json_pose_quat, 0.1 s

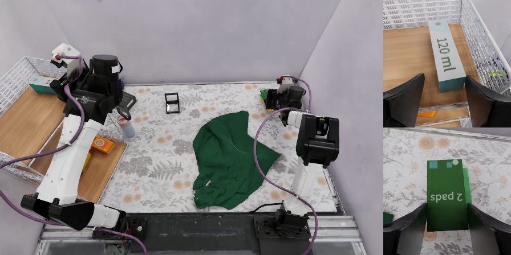R 575 -367 79, 91 14 -40, 15 -99 -1, 52. L 320 385 446, 40 91 -8, 91 -41 -1, 60. Camera -121 7 903, 55 2 -84, 0 -100 -3
{"right": {"position": [0.575, -0.367, 0.079], "rotation": [0.047, -0.834, -0.061, -0.547], "gripper": 0.052}, "left": {"position": [0.320, 0.385, 0.446], "rotation": [0.374, -0.616, -0.397, -0.568], "gripper": 0.060}}

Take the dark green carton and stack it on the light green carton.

{"right": {"position": [0.583, -0.378, 0.069], "rotation": [0.047, -0.832, -0.067, -0.549], "gripper": 0.012}, "left": {"position": [0.329, 0.396, 0.443], "rotation": [0.386, -0.611, -0.404, -0.561], "gripper": 0.059}}
